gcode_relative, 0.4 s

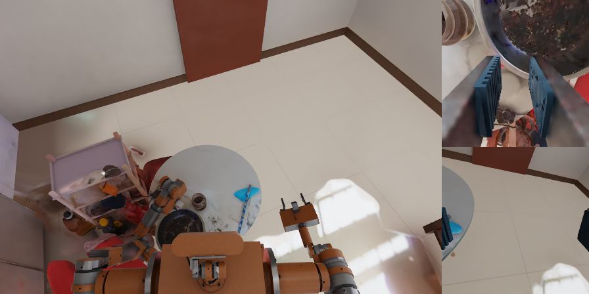R 391 -382 258, 94 2 -35, 13 -95 29, 88. L 394 207 216, 0 0 -100, -82 58 0, 19. Camera -81 -42 1470, 55 1 -83, -3 -100 -2

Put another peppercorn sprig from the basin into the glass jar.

T2 G91 G1 X-2.3 Y3.7 Z-84.8 A-1.1 B0.5 C-13.6 S19.2
